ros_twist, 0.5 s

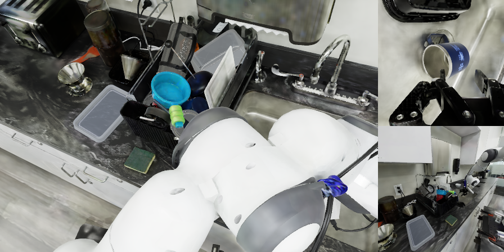R 525 -388 127, 60 32 -73, 65 34 68, 54. Camera 50 -221 1046, 48 26 -83, 27 -95 -14

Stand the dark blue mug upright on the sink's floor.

twist: {linear: {x: 0.034, y: 0.014, z: -0.040}, angular: {x: 0.00, y: 0.00, z: -0.01}}
gripper: {position: 0.054}
